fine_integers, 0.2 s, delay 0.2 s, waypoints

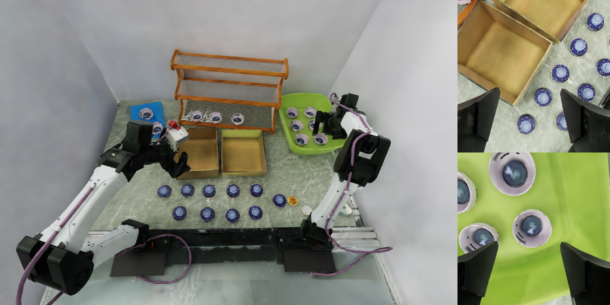R 454 -474 76, 50 -12 -85, -23 -97 0, 88. L 251 153 203, 45 -66 -60, -83 -56 0, 88. Camera -129 6 854, 53 -3 -85, -2 -100 2
45428,-47390,7596,29435,-3472,8234,8780,25085,15297,20294,22012,-11602,11003,8780

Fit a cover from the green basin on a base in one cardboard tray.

45648,-47827,7922,29388,-3361,8402,8780,24807,14706,21138,21611,-11797,11003,8780
